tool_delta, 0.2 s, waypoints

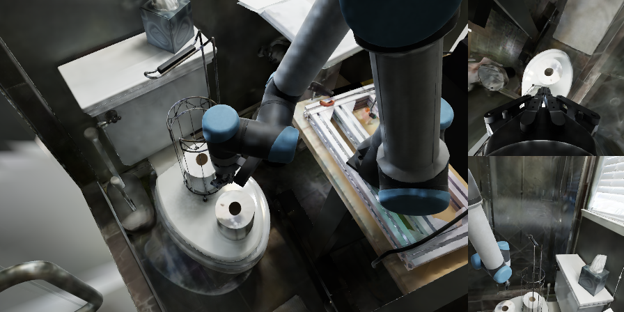R -12 811 461, 5 99 12, -55 13 -82, 1. Camera 1162, 0 84 55, 100 0 0

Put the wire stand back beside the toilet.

R485487389508510481499
